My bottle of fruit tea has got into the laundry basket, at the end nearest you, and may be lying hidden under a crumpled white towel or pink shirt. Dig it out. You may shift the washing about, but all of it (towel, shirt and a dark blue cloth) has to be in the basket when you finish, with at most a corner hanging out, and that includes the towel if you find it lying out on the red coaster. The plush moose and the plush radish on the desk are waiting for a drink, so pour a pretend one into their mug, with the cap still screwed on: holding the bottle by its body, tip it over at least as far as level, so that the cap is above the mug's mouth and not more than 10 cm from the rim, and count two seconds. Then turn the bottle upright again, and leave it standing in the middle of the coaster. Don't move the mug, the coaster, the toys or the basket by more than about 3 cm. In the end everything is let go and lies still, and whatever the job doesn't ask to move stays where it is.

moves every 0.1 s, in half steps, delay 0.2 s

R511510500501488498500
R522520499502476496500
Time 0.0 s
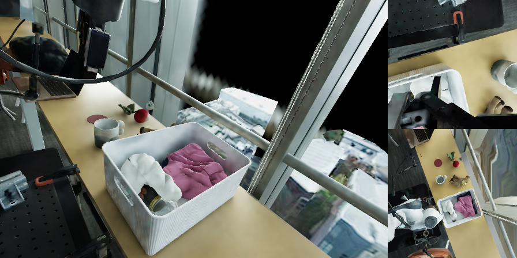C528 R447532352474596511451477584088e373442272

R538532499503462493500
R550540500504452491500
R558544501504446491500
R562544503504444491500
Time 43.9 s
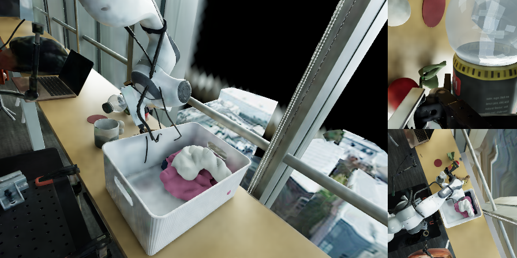C528 R443582445435542563455412513067e433478328

R477452503484526552490
R477452503483526554490
R474452504485524555490
R474454504485524555490
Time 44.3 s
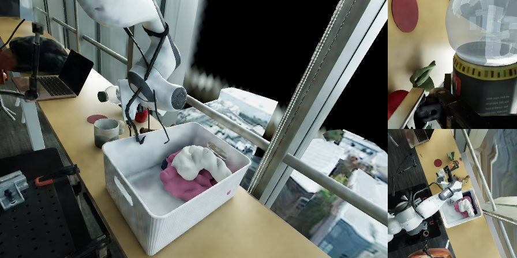C528 R441577447436532570479405524067e433477326

R473458506485524555490
R473462508485526555490
R470466509485526555490
R467470510484526552490
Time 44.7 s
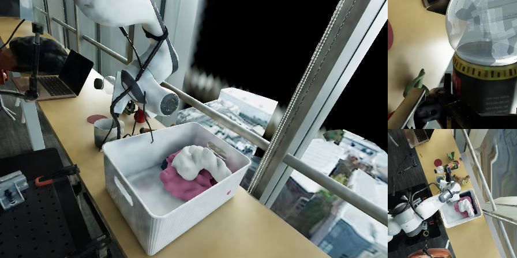C528 R438573448440522577506405532067e433475325

R467478512484526552490
R468482514484526552490
R466488518482526551490
R466494518482526551490
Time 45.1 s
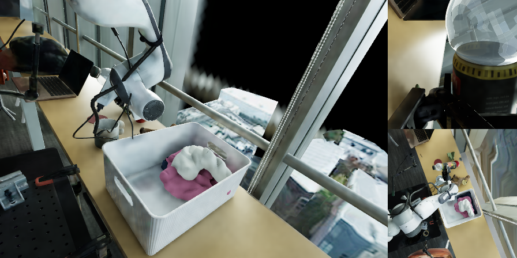C528 R433570450447513584534412535067e432474324

R465496520482526551490
R464498522484526552490
R466498522484528552490
R466498522484528552490
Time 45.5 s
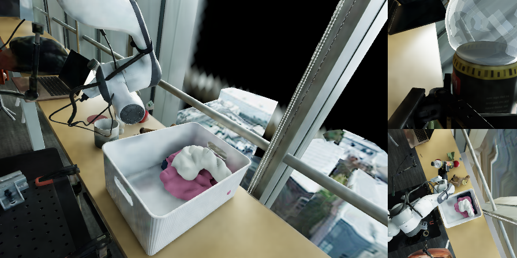C528 R427570453458508591561428534067e431473324

R467498525485526555490
R467498527485526555490
R468500528486526553490
R468502530486526553490
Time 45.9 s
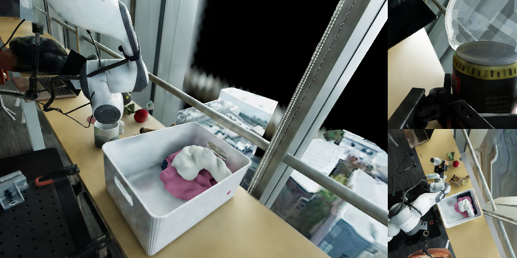C528 R422571456469506595578445529067e430472325

R464506532486526553490
R461512535488526554490
R454524541488528554490
R448538545490528554490
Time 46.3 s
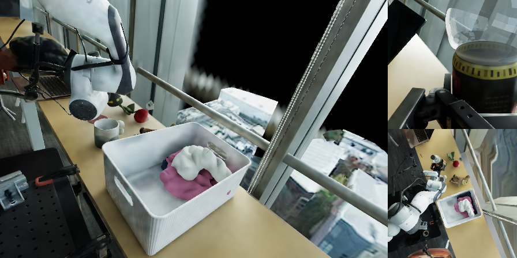C528 R417572458482508598592467520067e429472326

R452558545490522548490
R459572543493518541490
R481558540498512530490
R499558539501510522490e531574533
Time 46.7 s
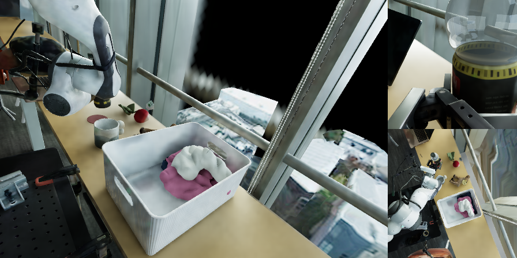C528 R408578460492512599599488509067e428475330

R511554535504506515490e534574528
R514552532506506511490
R515538531506504507490
R513534530507504503490
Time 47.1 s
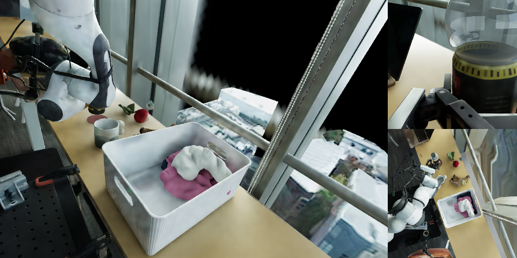C528 R405587461494515599600497506067e430481333

R511526529508502501490
R510524528510502502490e526554511
R506518527510500502490e525552508
R506518527510500502490
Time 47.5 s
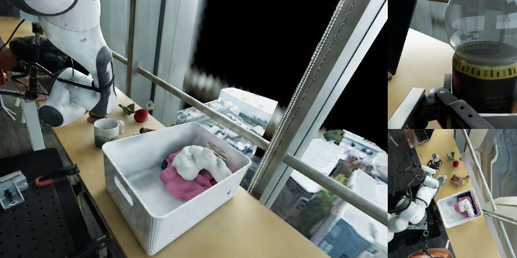C528 R406592462496516599600499504067e432486335

R509516525510500502490
R509516525510502502490
R509516524510502502490
R508510523510502502490e523544503
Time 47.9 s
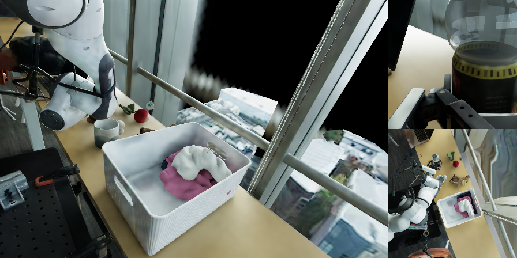C528 R406596462495516599600499505067e433489336

R508506523508500501490e521540502
R510500522508500501490
R510502522508502501490
R508502521508502501490
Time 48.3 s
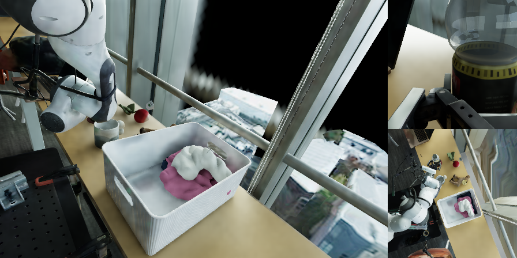C528 R406597462495516599600499505067e435491336

R508502521508500501490
R507502518508500501490
R507502514
R503502508
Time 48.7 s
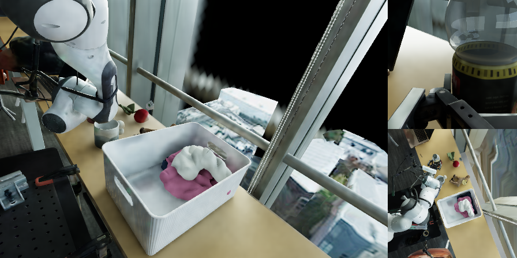C528 R406597464495514599600499505067e436493336

hold
hold
hold
hold
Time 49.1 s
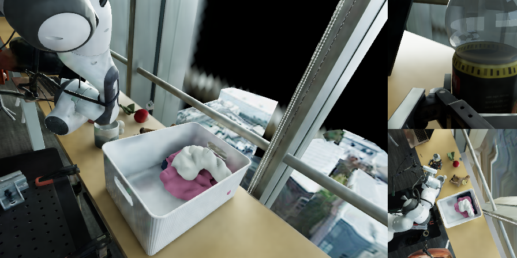C528 R407597465496511599600500504067e437496336

hold
R496500494
R495498491
R492498488
R491500485
R491502485
R491506485e513504490
R491506485e513504490
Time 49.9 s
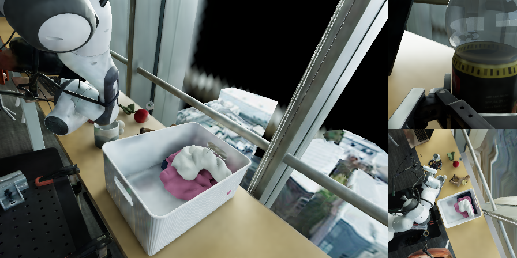C528 R407597465496511599600499504067e437496336

R493506486
R493506486
R493506486
R493506486
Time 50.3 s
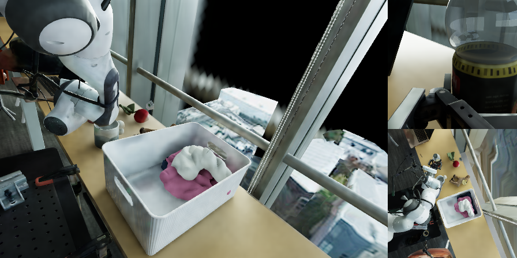C528 R407597465496511599600499504067e438497336

R492506488
R492506488
R492506488
R492506488
R493506491
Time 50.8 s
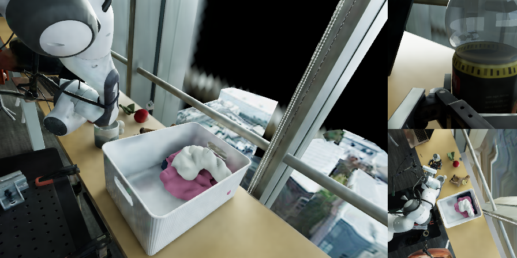C528 R407597465496511599600499504067e438497335

R492506492
R494506493
R493506495
R495506496
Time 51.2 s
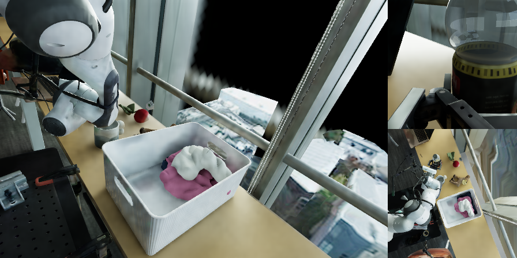C528 R406597464496511599600499504067e439497335

R495500496
R495494496
R495488496
R495484496
R496484498
R499484502e501486494
R500486504e501492494
R504490506
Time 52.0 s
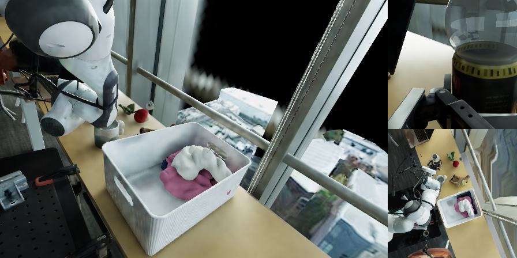C528 R405597463496511599600500504067e439497334

R505494509
R507498509
R507500509
R507502509
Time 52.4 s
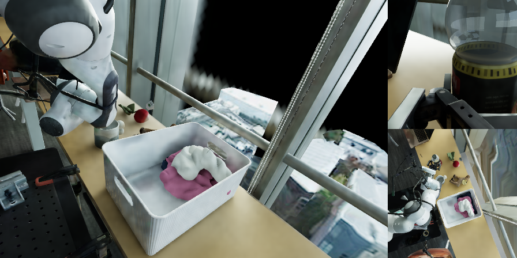C528 R405597462495512599600500505067e440497334

R507502509e508514497
R507502509e508514497
R509502510
R509502510
R508502512
R506502511
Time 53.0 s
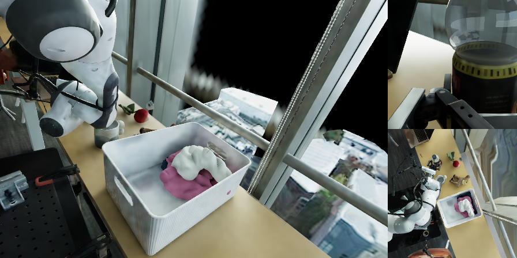C528 R405597462495511599600500505067e441498333

R506502511
R507502509
R507502509
R507502509
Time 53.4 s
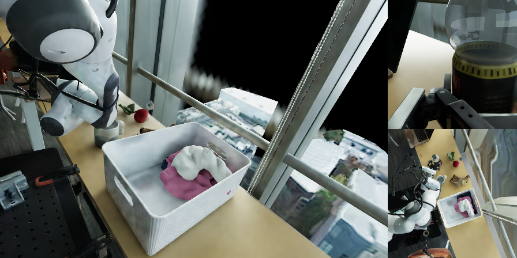C528 R405597462495512599600500505067e441498333

R507502509
R510496513
R512492514
R514488519
R517484521
R515484520
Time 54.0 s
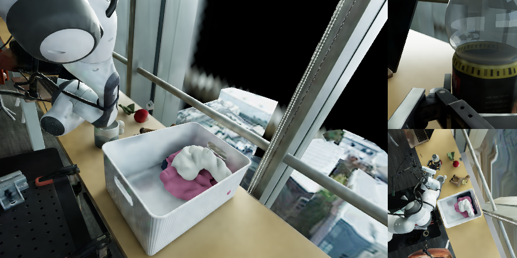C528 R405597463495512599600500505067e441498333

R511484516
R506488511
R501488509
R501492509e506510496
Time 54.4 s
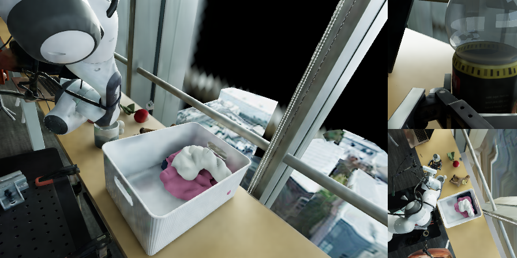C528 R407597464495513599600499505067e441498333

R501496509e508514497
R501500509
R501502507
R501502509
R501502509
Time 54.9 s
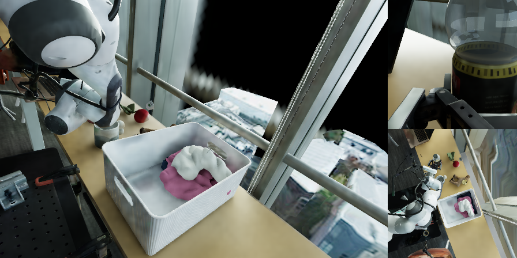C528 R407597464495513599600499505067e442499332

R501502509
R501502509
R501502509
R501502509
R501502509
R501502509
R501502509500502500521
R501502509500502500521
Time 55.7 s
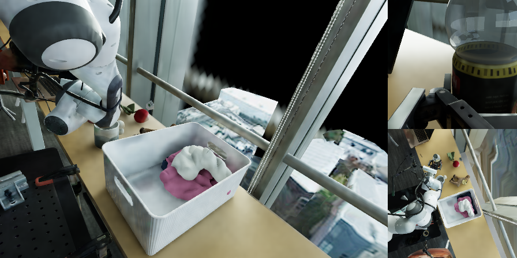C528 R407597464495512599600500505067e442500332

R501502509500502500521
R501500509500502500514
R499496508
R498492506
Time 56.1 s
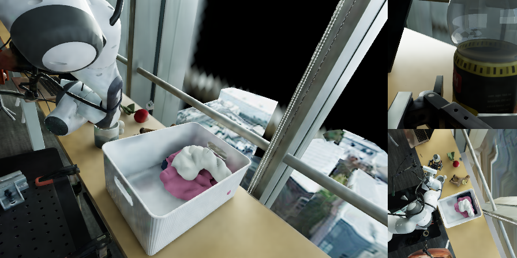C528 R407598464495513599600499505086e442501332

R498492504
R497494501
hold
hold
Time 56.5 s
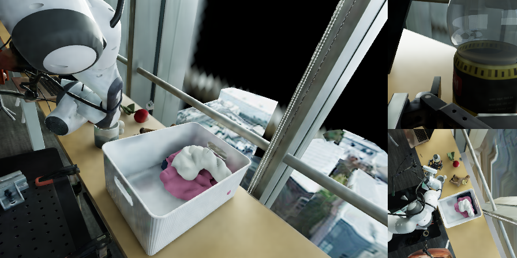C528 R407598465496512599600500504088e442501333

R501496498
R503496497
R504482471
R505470443
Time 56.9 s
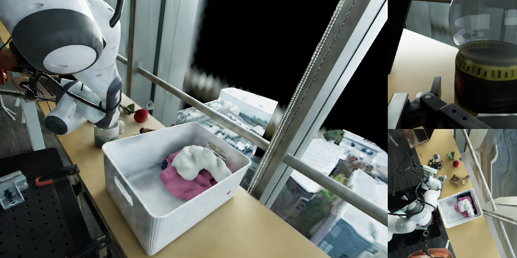C528 R407598466496512599600500504088e442501333

R503472442
R508450421
R509430408
R507400394
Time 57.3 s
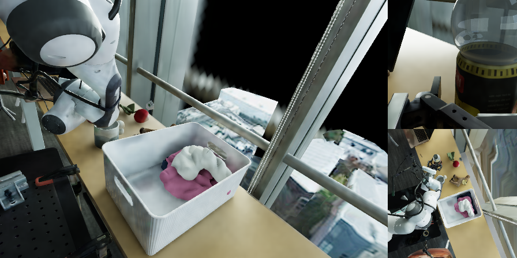C528 R407596462495514599600499505088e443497330

R506378385
R505402408
R503434434
R500464461
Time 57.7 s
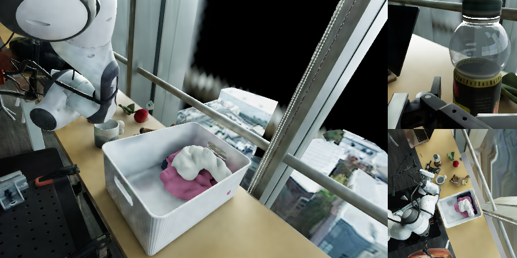C528 R408585451496514599600499504088e444487321

R496478479505500504500
R498484490504500506500
R501490498504500506500
R506492502
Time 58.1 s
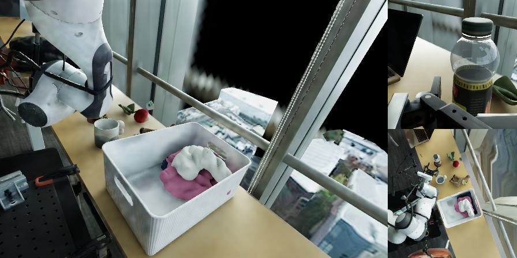C528 R407580444496514599600498505088e442479315

R505496504
R503498503
hold
R498500504
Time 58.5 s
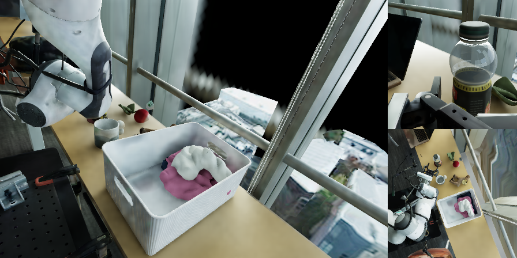C528 R408579444496513599600500504088e442478315

R498502504
R498502504
R498502504
R500502504
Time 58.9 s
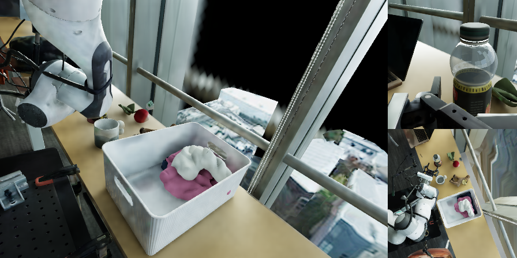C528 R408578444495512599600500505088e442478315

R500504504
R500504504
R501504503
R499504502
R499504502
R499504502
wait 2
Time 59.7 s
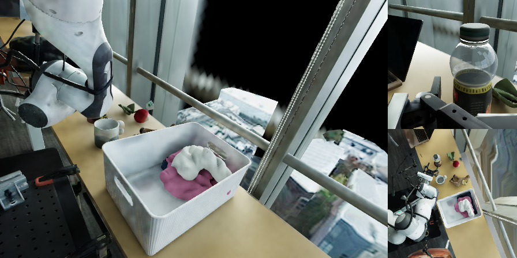C528 R408578444495512599600500505088e442478315

hold
hold
hold
hold
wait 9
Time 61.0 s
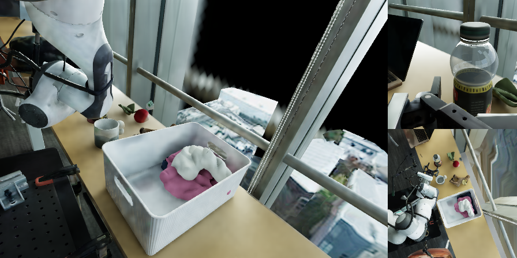C528 R408579444495512599600500505088e443479315

done
